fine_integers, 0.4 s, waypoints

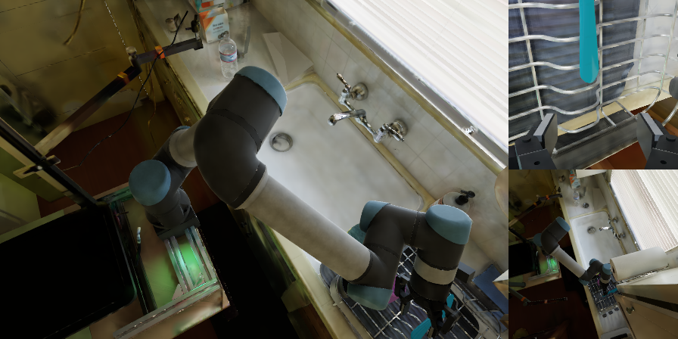R 428 -636 353, -25 -53 -81, 8 -85 53, 59. Camera 80 -459 1121, 24 42 -87, 87 -49 0
42774,-63625,35300,25553,138,-3628,5948

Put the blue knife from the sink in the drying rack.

done
